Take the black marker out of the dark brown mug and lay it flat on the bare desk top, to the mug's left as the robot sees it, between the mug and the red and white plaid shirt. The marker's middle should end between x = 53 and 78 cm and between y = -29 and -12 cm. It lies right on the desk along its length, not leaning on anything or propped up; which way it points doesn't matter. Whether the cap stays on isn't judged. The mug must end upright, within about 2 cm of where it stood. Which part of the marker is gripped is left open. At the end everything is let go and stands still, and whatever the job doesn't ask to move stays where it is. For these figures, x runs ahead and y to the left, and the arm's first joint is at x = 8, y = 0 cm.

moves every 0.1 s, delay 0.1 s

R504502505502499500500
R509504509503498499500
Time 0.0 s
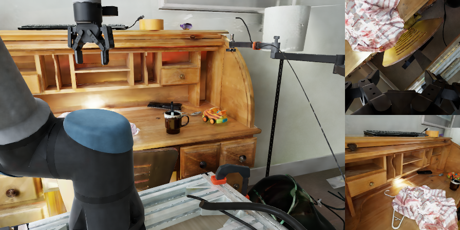C518 R441521433499600497592500460085

R522510522508495498492
R534516533512493497492
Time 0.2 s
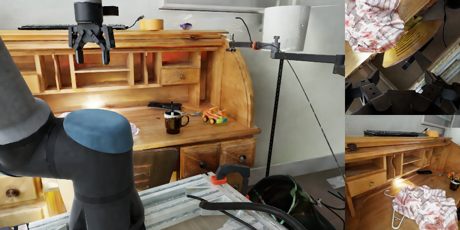C518 R442521434499600498592500461085

R548524548517490496489
R559530558521487495489
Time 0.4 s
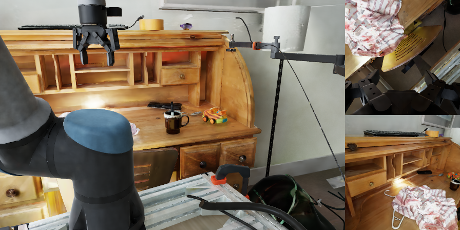C518 R445523438500600503593501464082

R567535566523486495491
R571539569525485494493
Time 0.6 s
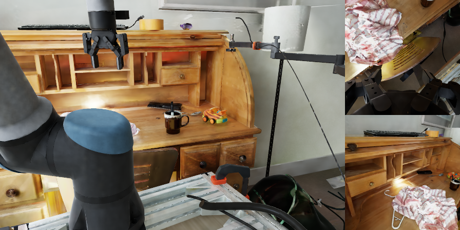C518 R452526445502599512595502468076

R573542571524486494491
R574544571524486494492
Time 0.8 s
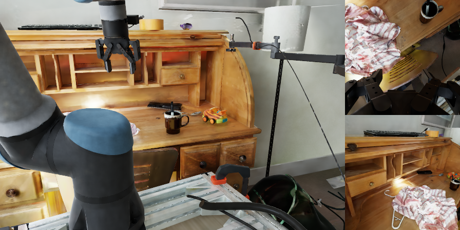C518 R460530454503597522597503475072

R573547570522487495491
R572549569521487495492
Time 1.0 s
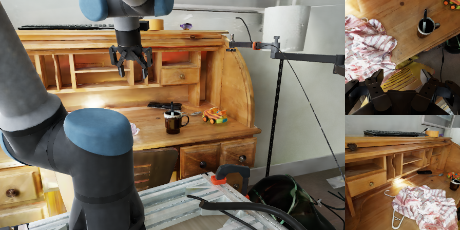C518 R469535463503595532598503481068

R571553567519488496494
R569556566518489496495
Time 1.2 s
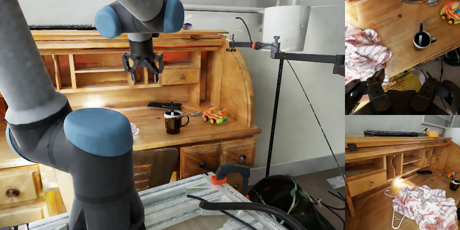C518 R478541471503591541599503486064

R563556559515491497500
R557555554512493497500
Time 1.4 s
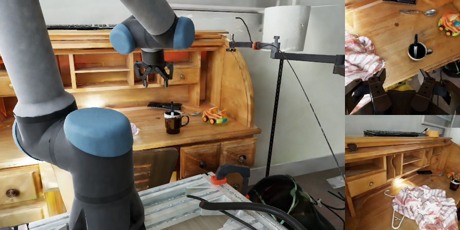C518 R486547480503588548600502491062

R544546541508495498500
R533537531505497499500
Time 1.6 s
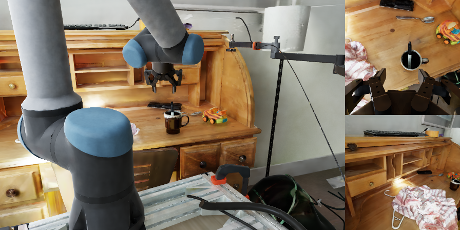C518 R493553487502585553600501495061

R521525519
R513516511
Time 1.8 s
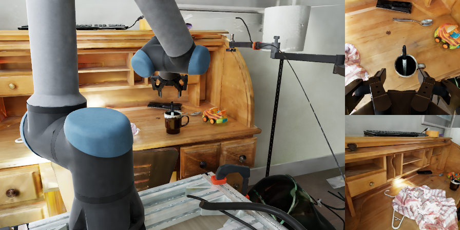C518 R498558491502583555600500496061

R507509505
R504505502
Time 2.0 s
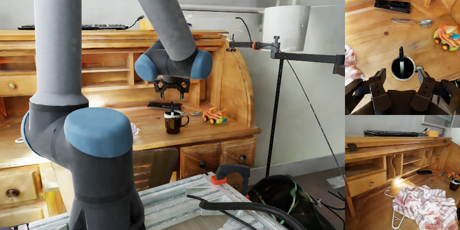C518 R500560493502583556600500497061

R502503501
R501502500
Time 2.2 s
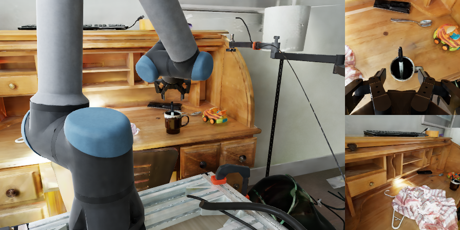C518 R500561493502583556600500497061

hold
hold
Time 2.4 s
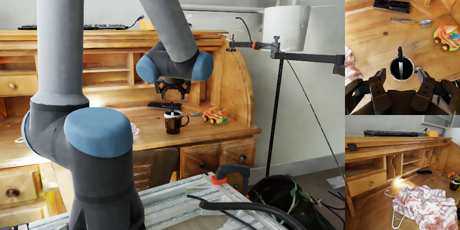C518 R500561493502583556600500497061

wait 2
R499503505503500500491
R499506509506499500491
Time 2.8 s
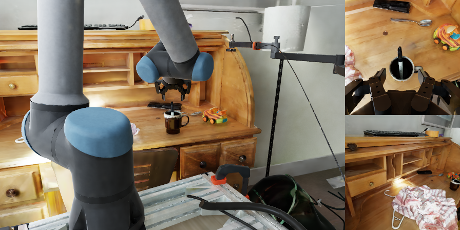C518 R500561493502583556600500497061

R498515524515498500482
R497524537522497500482
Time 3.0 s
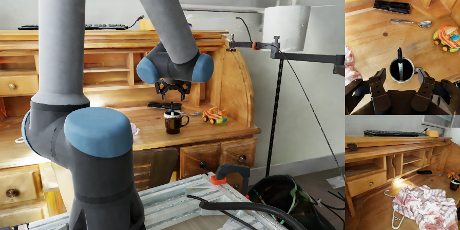C518 R500561494502581558600500497058

R497529544524497500481
R497532546522497500484
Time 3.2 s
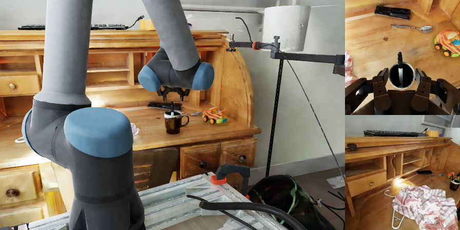C518 R500564498501576565600500498049

R497528537516498500490
R497523529510498500493
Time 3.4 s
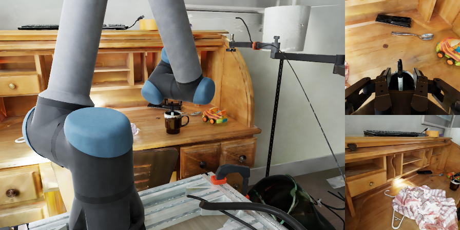C518 R500567503500571570600500499043

R497515519506499500500
R497509512
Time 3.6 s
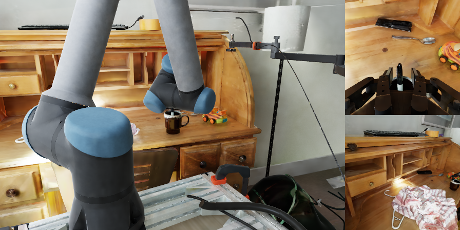C518 R500571508500566575600500500036

R497505507
R497502504
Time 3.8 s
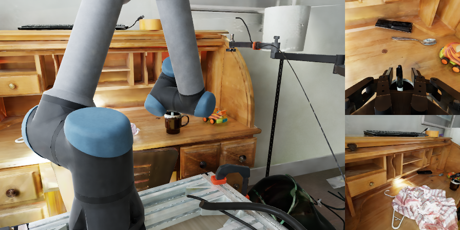C518 R500572509500565576600500500036

R497501502
R498500501
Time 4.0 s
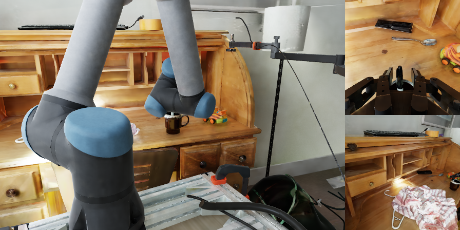C518 R500572510500564577600500500036

hold
hold
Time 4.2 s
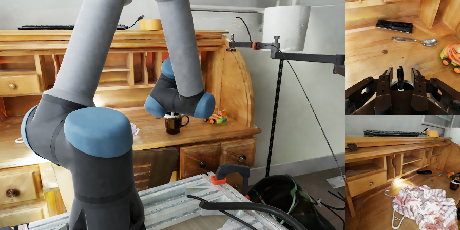C518 R500572510500564577600500500036

hold
hold
R500500499499500500464
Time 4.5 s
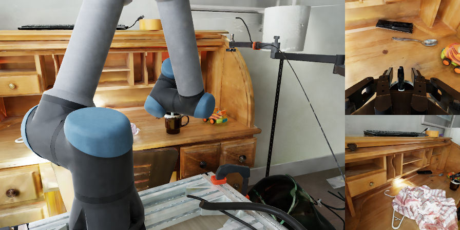C518 R500572510499564577600500500036

R500499499499500500464
R500499499500500500464
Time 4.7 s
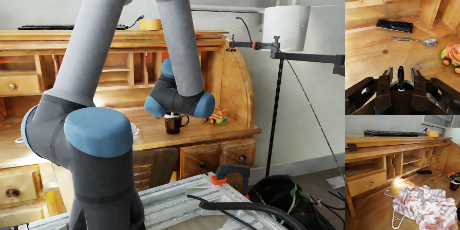C518 R500573510499564577600501500036

hold
R500499500500500499476
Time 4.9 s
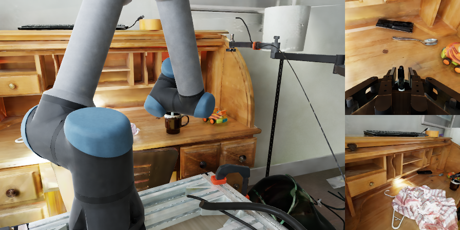C518 R500573510499565576600501500018

R500499500500500499488
R501494501500500499488
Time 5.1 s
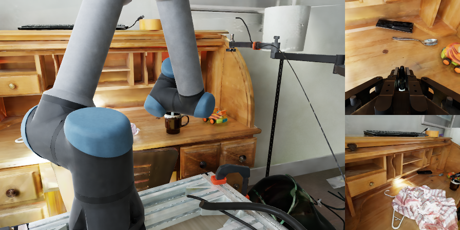C518 R500572510499565576600501500012

R500489502500500500488
R500473508496500500490
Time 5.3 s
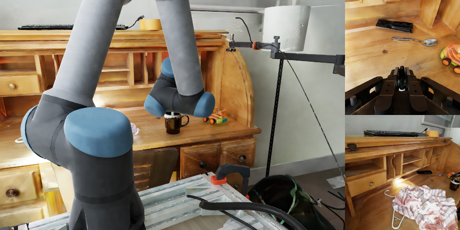C518 R500572510500565576600500500012

R500459513493500500490
R501448520486500500490
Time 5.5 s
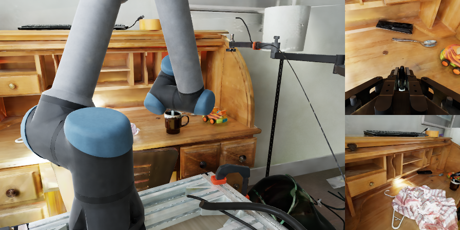C518 R500571510500565576600500500012

R501441526480500500490
R500449525480500500490
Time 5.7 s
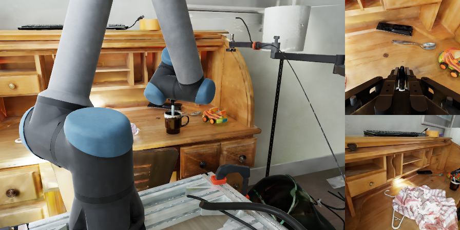C518 R500564513500569572600500500012

R499458521481500500490
R499471514486500500490
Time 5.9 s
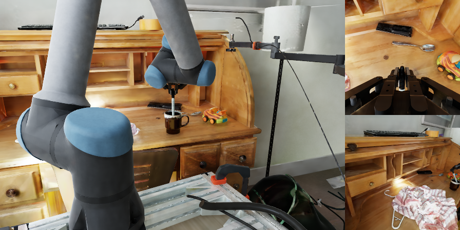C518 R500558516500575566600500500012

R499483509491500500490
R499490505495500500490
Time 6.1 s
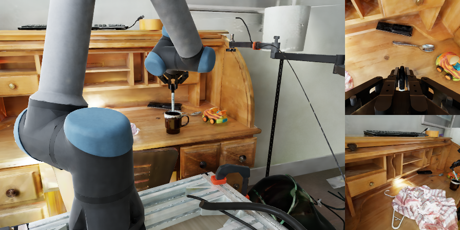C518 R500554518500579561600500500012

R500495503
R500497502
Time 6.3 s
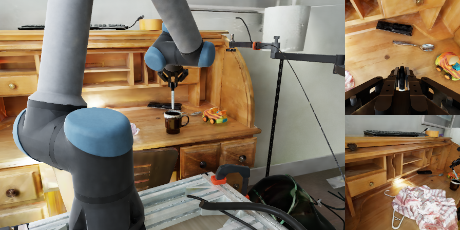C518 R500552519500581559600500500012

hold
hold
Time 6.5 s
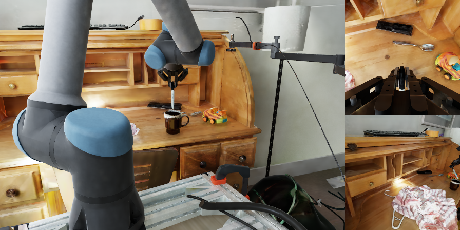C518 R500552519500581558600500500012

hold
hold
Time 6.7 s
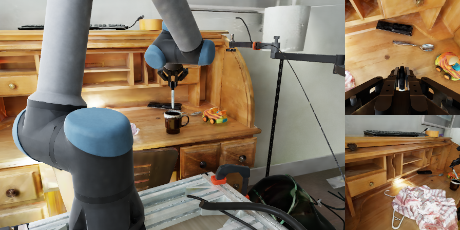C518 R500552519500581558600500500012

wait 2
R494502500497500500490
R488502501494501500490
R471510502485502501490
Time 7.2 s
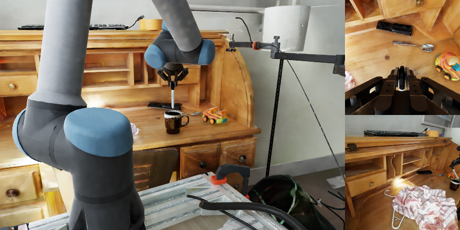C518 R500552519500582558600500500012

R457517503477504501490
R448538504467505501490
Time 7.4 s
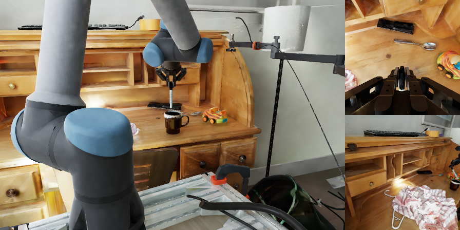C518 R497552520500584554600501500012

R444558503460506502490
R451578502458506502490
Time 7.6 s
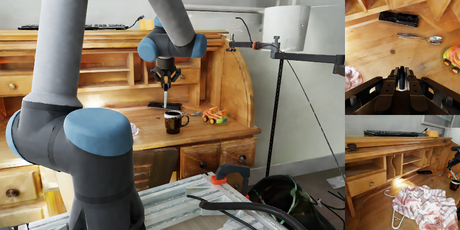C518 R491556520500590543600501497012

R460592500458506501490
R471594499464505501490
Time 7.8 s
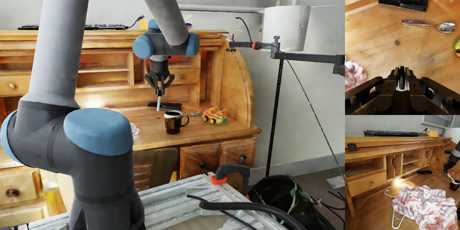C518 R485564521500596527600502494012

R481592498469504501490
R488577497478503501490
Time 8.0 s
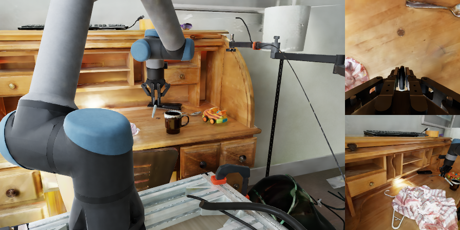C518 R481575521500599511600501492012

R493562497486502500490
R496546498492501500490
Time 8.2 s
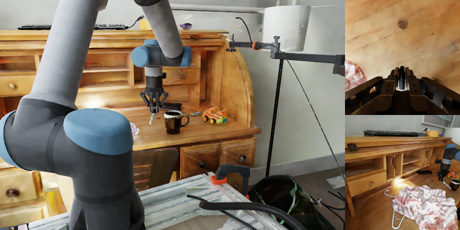C518 R479585521500600501600500490012

R498535498495500500490
R499524499
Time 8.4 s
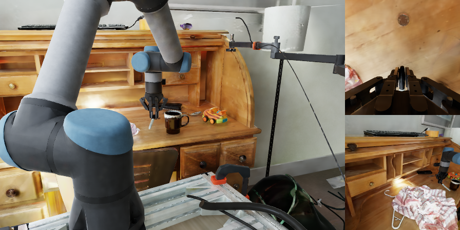C518 R479590521500600497599500490012

R500516499
R500510499
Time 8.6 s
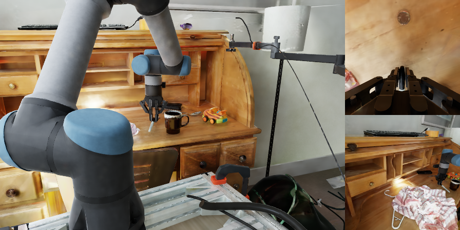C518 R478593521500600496599500490012

R500507499
R500505499
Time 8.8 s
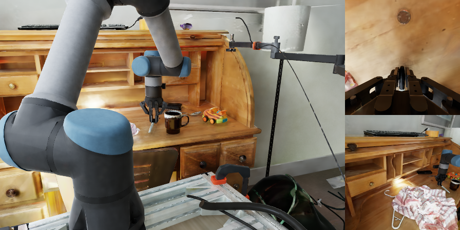C518 R478594521500600495599500490012

R500504499
R500502500
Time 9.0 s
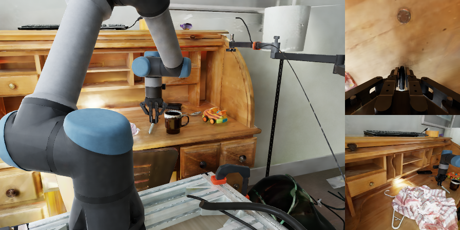C518 R478595520500600495600500490012

hold
hold
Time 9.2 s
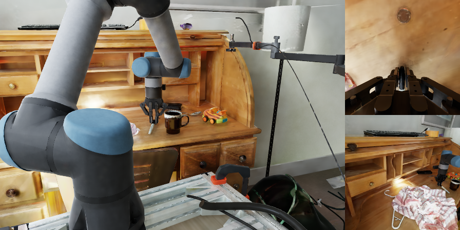C518 R478596520500600495600500490012

hold
hold
R500499500500500500526
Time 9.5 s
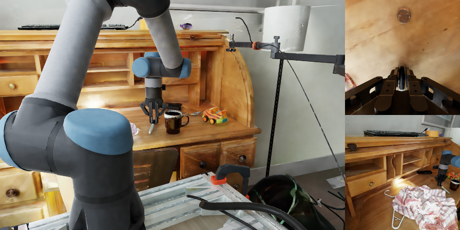C518 R478596521500600495600500490012

R500499499500500500526
R500499499501500500526
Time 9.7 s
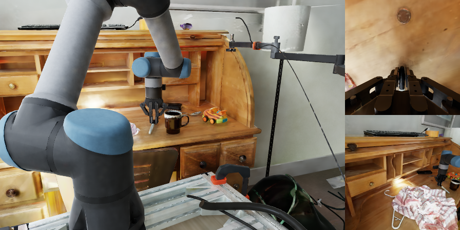C518 R478596521500600495600500490012

R500499500501500500526
R500493499501501500520
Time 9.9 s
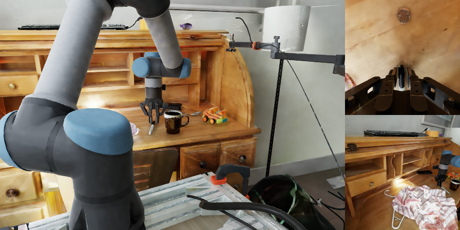C518 R478596520500600495600500490026

R500487499500501500505
R502472494
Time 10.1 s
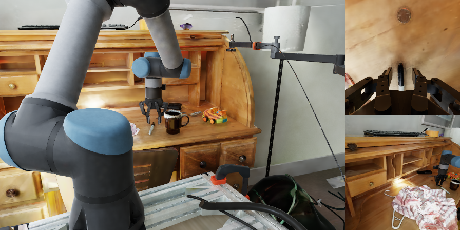C518 R478595520500600495600500490038

R504458488
R507448480
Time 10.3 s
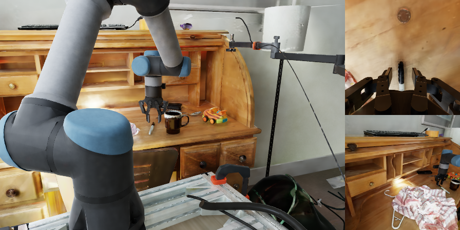C518 R478594520500600495599500490038

R510443472
R510451472
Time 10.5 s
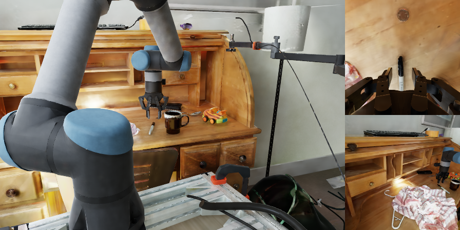C518 R479587518500600495599500490038

R510461474
R508474482
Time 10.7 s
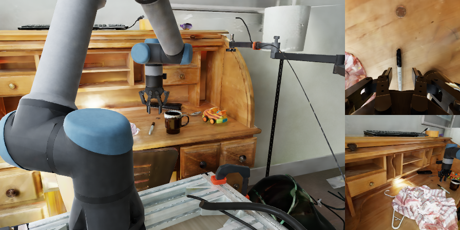C518 R480581515499600495599500490038

R506484488
R504491493
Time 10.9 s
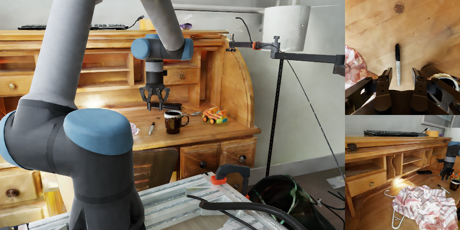C518 R481577512499600495599500490038

R503495496
R502498497
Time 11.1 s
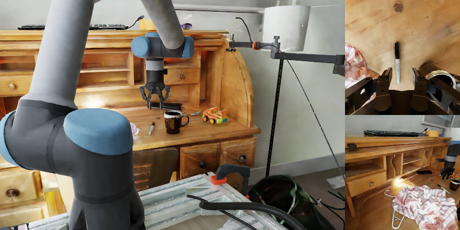C518 R481576511499600495599500490038

R502499498
R502499499
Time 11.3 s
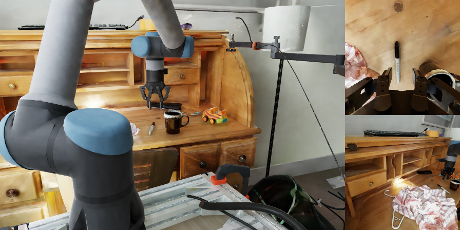C518 R481576511499600495599500490038

hold
hold
